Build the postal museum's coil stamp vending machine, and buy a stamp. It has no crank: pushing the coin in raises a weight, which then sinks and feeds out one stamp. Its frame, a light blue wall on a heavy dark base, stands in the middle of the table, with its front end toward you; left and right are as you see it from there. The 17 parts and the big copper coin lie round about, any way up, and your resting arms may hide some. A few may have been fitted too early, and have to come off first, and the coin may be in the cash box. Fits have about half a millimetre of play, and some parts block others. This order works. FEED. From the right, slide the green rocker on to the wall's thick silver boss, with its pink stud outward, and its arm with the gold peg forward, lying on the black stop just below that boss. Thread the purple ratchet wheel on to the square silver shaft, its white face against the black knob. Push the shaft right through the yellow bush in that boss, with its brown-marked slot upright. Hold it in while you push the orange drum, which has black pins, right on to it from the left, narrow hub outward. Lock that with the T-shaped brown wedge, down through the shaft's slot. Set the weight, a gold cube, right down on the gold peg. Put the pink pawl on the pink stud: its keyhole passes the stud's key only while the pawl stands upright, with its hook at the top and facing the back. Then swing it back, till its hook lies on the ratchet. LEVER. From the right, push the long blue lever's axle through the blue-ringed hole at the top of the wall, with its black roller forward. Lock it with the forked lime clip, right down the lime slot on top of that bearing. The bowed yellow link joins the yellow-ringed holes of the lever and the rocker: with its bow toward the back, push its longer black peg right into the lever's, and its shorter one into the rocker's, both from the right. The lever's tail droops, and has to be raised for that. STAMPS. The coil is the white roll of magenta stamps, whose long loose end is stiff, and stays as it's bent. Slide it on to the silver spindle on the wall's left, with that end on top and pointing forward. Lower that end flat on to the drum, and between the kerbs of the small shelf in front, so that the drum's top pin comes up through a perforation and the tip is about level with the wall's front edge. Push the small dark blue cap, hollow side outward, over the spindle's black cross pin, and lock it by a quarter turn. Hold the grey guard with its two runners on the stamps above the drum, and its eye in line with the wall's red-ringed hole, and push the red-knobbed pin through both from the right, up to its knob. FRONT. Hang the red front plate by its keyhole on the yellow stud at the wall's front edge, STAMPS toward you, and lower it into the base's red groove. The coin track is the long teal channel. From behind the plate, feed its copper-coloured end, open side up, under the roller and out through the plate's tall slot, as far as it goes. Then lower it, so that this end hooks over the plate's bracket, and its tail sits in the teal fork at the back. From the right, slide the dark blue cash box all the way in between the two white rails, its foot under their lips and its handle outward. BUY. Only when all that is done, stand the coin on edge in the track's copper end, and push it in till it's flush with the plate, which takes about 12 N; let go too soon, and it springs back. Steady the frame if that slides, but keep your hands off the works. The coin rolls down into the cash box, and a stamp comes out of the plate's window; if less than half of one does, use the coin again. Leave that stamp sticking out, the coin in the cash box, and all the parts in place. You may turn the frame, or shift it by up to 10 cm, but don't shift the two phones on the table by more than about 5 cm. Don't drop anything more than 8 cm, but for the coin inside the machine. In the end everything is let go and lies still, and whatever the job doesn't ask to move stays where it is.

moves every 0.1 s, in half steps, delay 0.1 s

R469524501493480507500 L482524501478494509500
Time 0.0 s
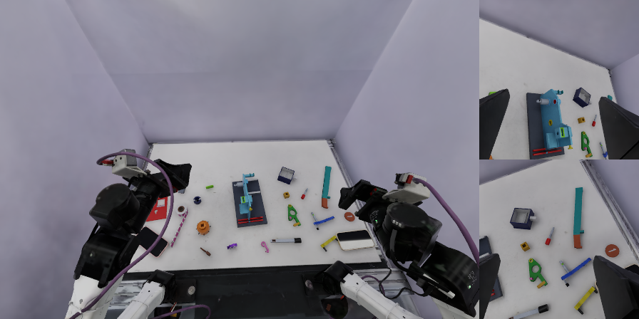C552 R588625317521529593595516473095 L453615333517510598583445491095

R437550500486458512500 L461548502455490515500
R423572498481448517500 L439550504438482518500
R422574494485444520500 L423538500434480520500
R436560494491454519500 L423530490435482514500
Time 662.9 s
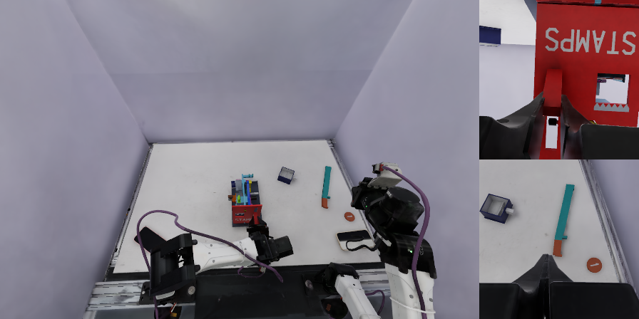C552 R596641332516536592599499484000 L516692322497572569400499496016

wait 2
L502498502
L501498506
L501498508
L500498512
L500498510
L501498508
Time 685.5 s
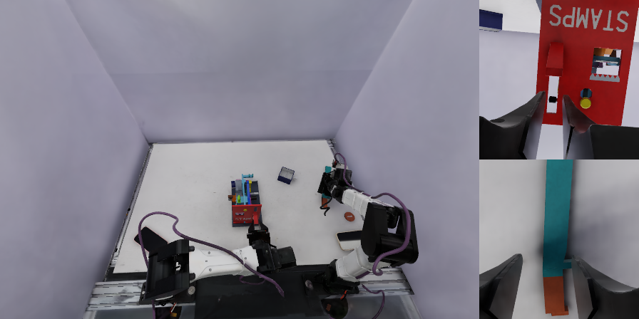C552 R608711368522574564595500468051 L517687316498568573400503494021

R517490507505508497500
R515490506505508497500
R515490505505506497500
R512492504504504499500
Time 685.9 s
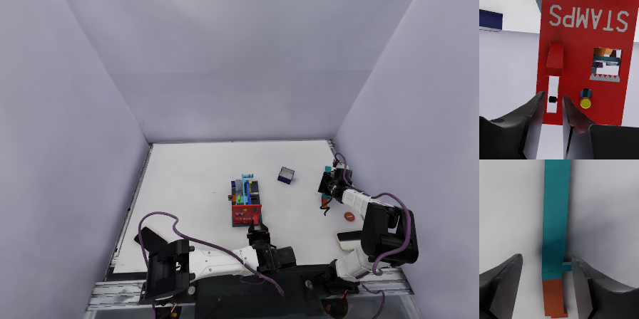C552 R609710368523573564594499467051 L517687316498568573400503494021

R508494503
R502494502
R498496502
hold
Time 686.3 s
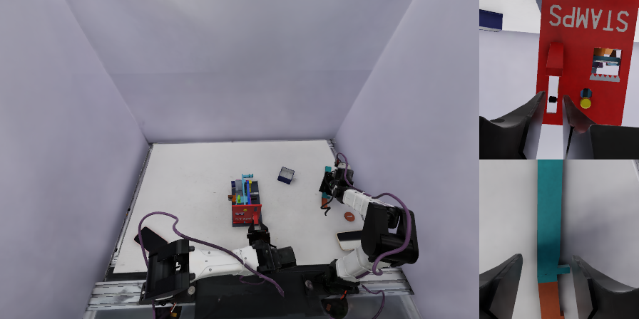C552 R610710369525572565594499465051 L517687316498568573400503494021

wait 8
R505508517502500500500
R511518530504500499500
R516526541
R515532535
R514536527
R515530521
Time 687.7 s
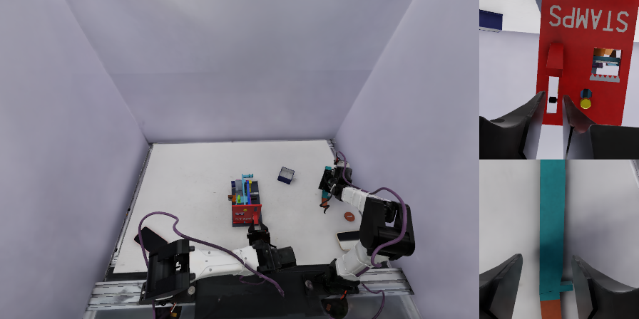C552 R611711373525570567594500465051 L517687316498568573400503494021

R515528521
R514530516
R510530512
R510532512
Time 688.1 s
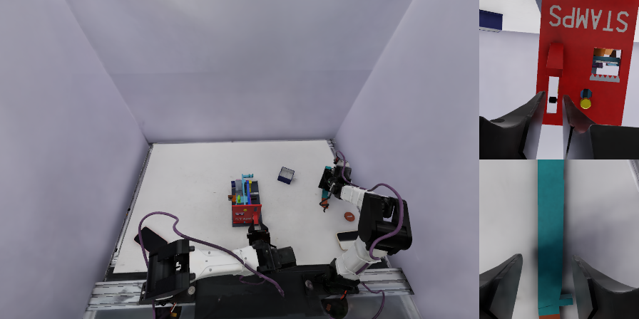C552 R613713376526570567593500464051 L517687316498568573400503494021

R510532512
R508532511
R507528507
R505522505
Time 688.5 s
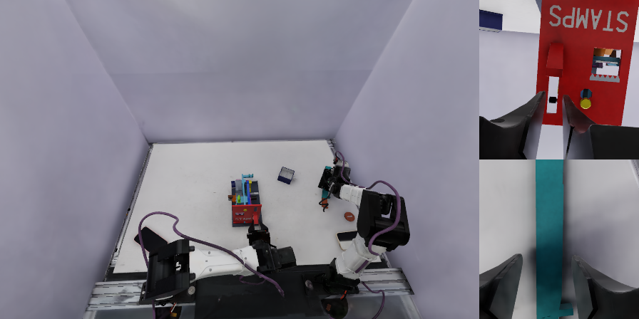C552 R614716377526570567593500464051 L517687316498568573400503494021

R506518503
R506518503
R504520501
R504520501
